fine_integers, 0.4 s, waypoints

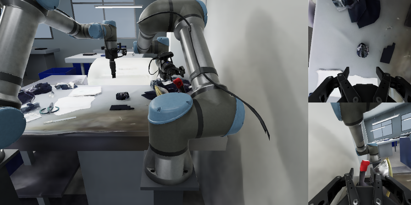R 446 -375 199, -97 -24 -10, -21 95 -25, 59. L 650 3 153, 0 0 -100, -96 -29 0, 87. Camera -433 -277 412, 93 2 -37, 2 -100 -1
44634,-37536,19865,-63,-16860,3724,5865,65030,345,15254,-25222,18711,-58,8702

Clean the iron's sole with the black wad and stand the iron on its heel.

46757,-36993,24764,-73,-16867,3736,5827,65005,340,15258,-25218,18704,-60,8760
